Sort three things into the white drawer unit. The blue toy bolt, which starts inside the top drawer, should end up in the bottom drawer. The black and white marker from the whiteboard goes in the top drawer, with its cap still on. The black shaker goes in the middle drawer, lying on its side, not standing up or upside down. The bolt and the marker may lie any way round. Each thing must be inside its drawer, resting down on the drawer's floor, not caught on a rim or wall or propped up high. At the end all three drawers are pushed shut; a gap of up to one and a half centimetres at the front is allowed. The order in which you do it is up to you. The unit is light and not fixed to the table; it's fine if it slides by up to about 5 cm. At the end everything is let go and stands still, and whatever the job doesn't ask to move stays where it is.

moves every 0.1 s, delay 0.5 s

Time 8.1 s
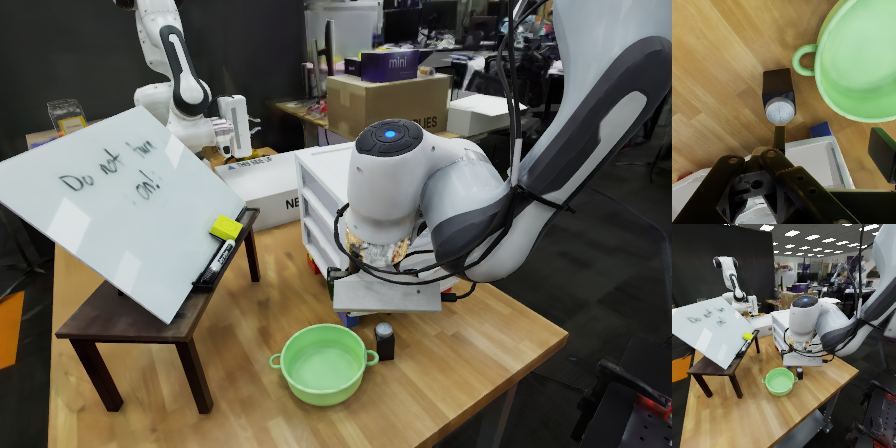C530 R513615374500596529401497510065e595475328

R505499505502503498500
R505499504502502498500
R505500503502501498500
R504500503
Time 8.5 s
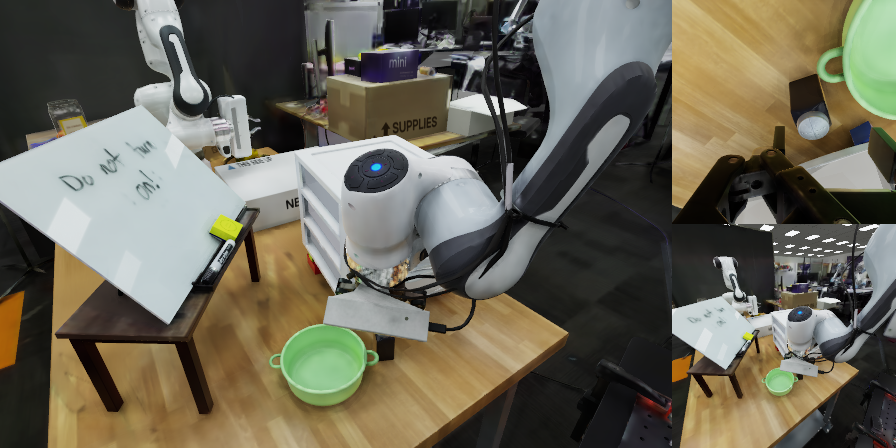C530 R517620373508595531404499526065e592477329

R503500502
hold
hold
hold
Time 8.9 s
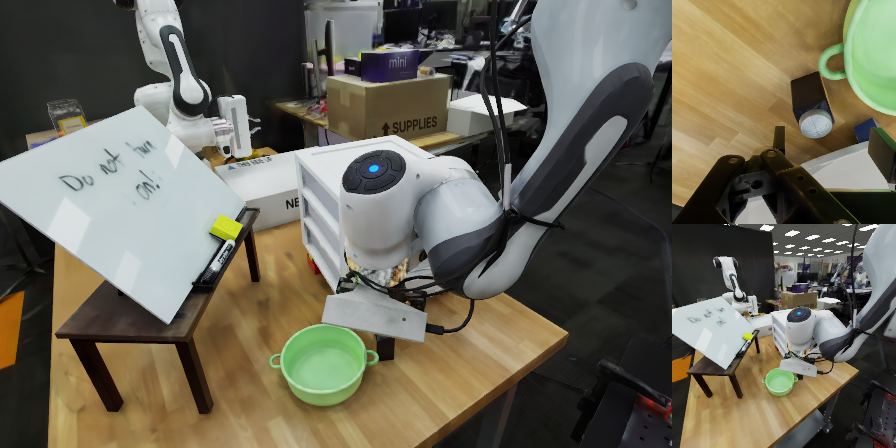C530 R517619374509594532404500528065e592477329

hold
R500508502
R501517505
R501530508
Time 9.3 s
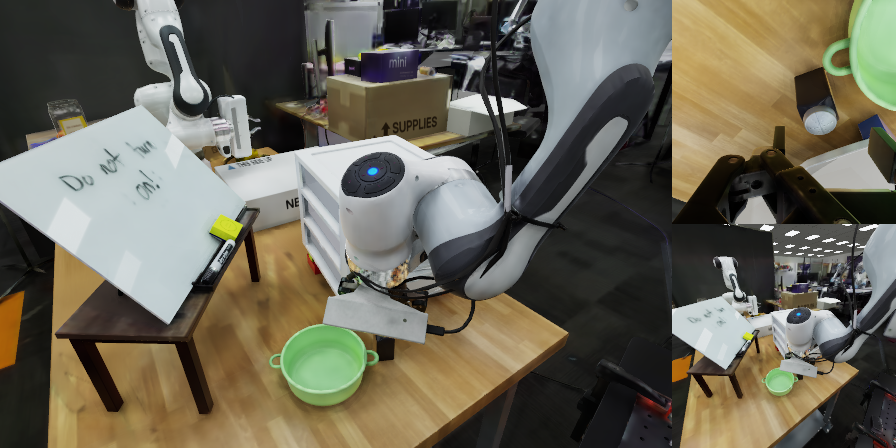C530 R518620375510594533404500529065e592477328

R499540510
R497541509
R495538508
R495532506
R494527506
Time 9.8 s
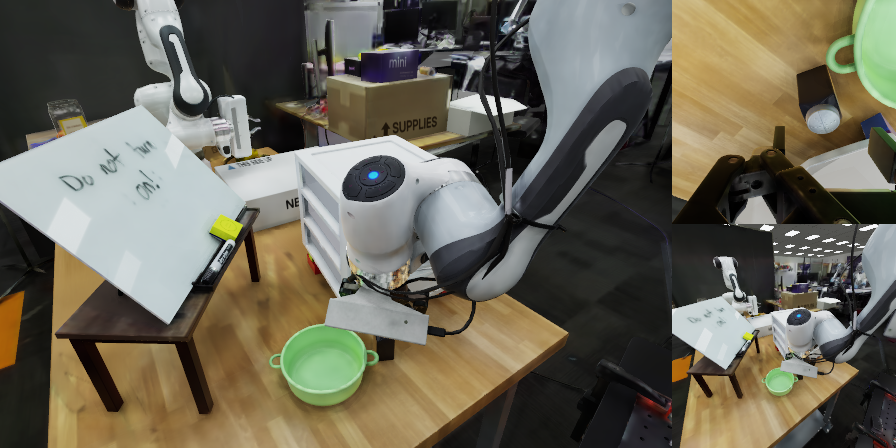C530 R519622376511593534404501529065e590478330

R494518503
R494511500
R494506498
R494503497
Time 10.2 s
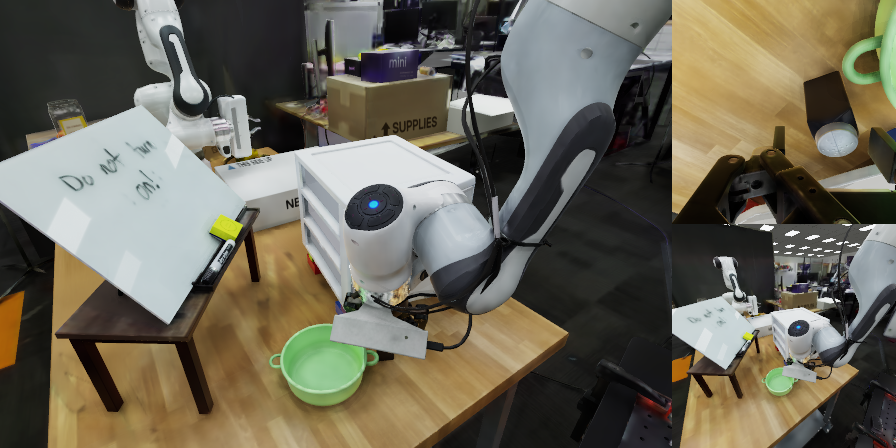C530 R521633379512593534404502529065e585483334

R495502497499500502460
R496502497499500502460
R497503498499500502460
R499503499499500501460
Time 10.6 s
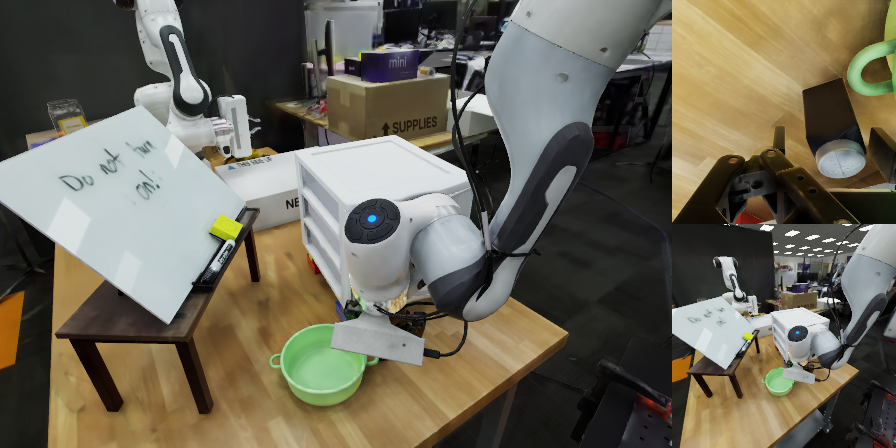C530 R520637381512593534404502529065e582486336

R500502499499500501460
R501502499499500500460
R501502499499500500460
R501502499
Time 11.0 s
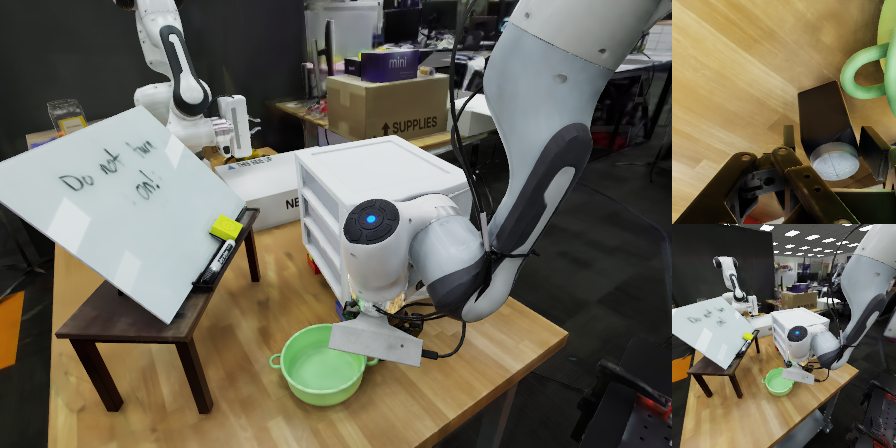C530 R519637380511594534404501529045e582486336

R501502499
R501502499
R501502499
R501502499
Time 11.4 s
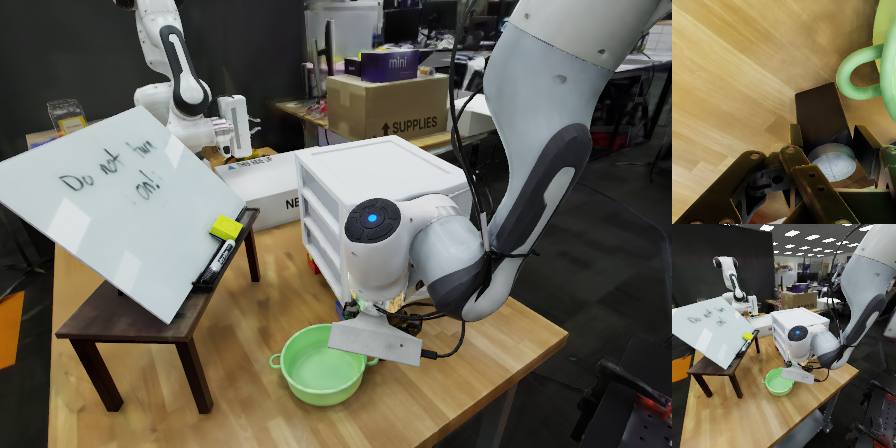C530 R519637381510594533404500529044e582486336

R501502499
R501502499
R501502499
R501502499
R501502499
R501502499
R501502498
R501502499
R501502498
R501502498
R501502499
R501502498
R501490498
R501479498
R503460498
R505441498
R516420496
R530406494502499498490
R541400490503499497490
R548398487503498497490
R551399486503498497490
R551401486502499497490
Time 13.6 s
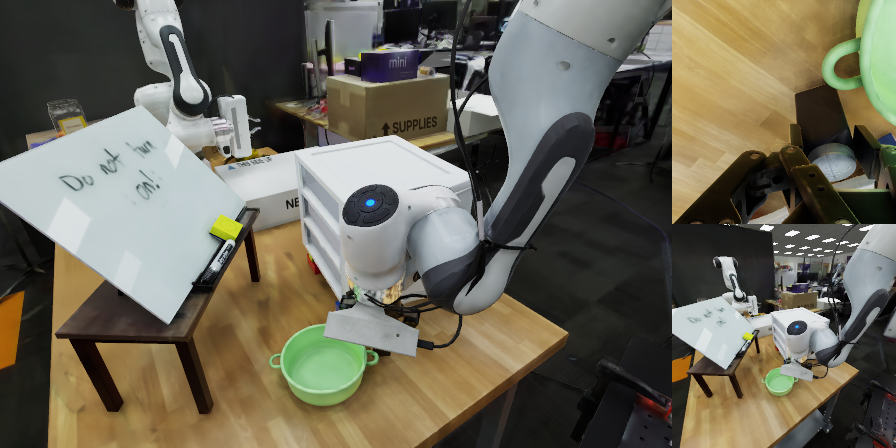C530 R517629381508595530405499530044e587482333

R546402490502499497490
R541403494502499498490
R531405502502498498490
R523407510501497498490
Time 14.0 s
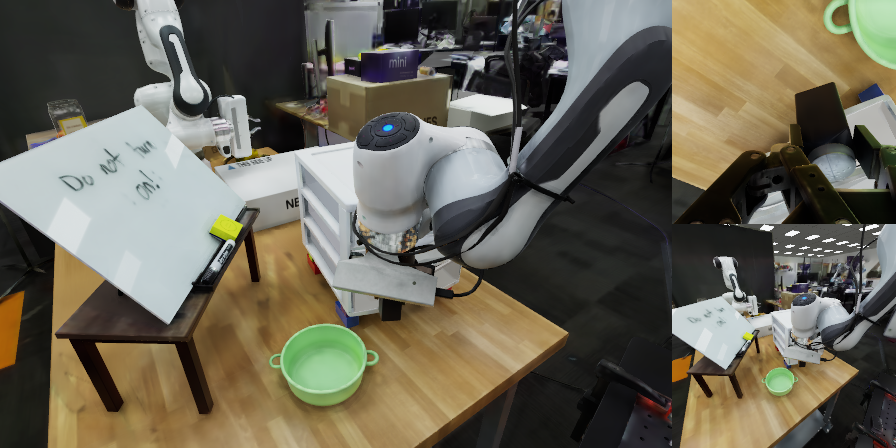C530 R524604380508595531405499530044e602471321

R510414523501497498490
R498419534500497498490
R491435547499492498490
R488449556498486497490
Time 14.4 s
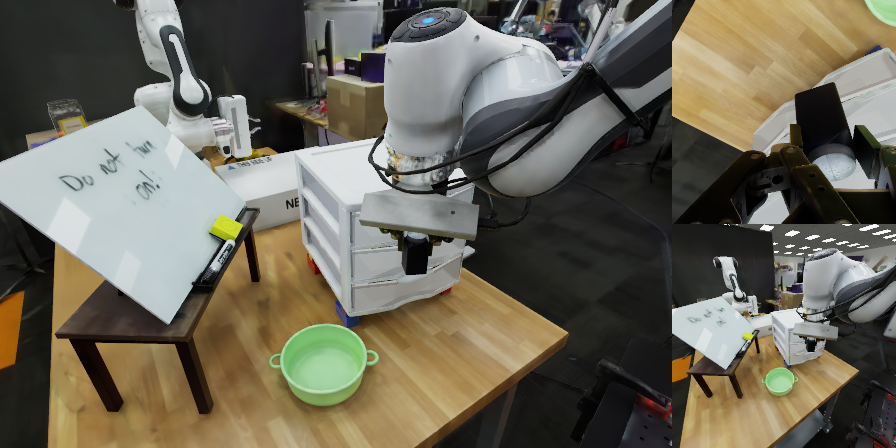C530 R532578380509594532404499530044e618465307

R489472564498480497490
R491489567498477497490
R491501559498478498490
R491505548498480498490
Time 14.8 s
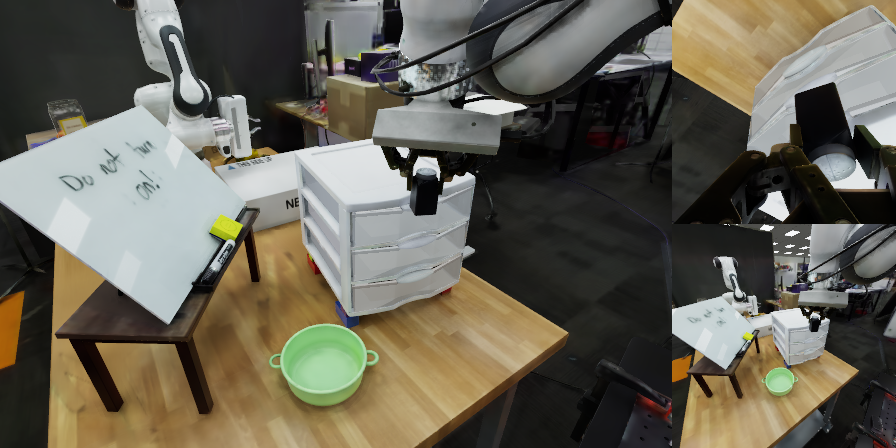C530 R533555390507593535403497526044e624465303

R492509529499486498490
R492511513499492499490
R494512502500495500490
R496512498500497500490
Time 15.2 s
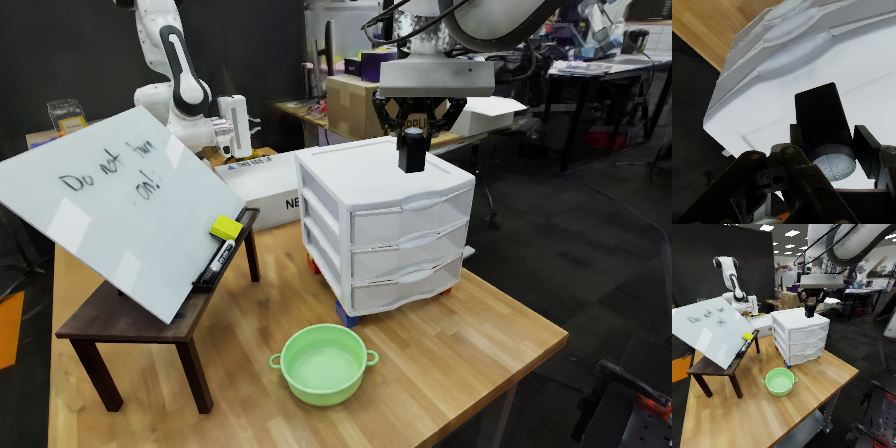C530 R531551410501594535400499506044e619465310

R499505496
R501499496
R503494496
R503491495
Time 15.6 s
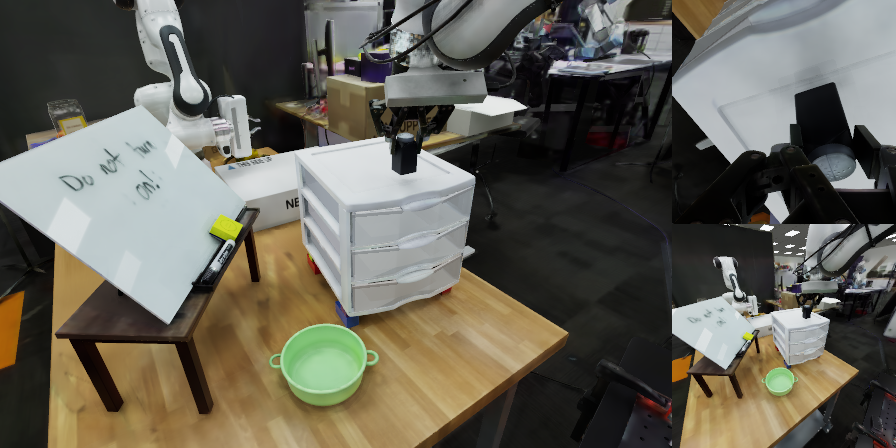C530 R530557418499594534400500496044e614466316

R503491495
R503491495
R503492495501499500530
R504493495501499500530
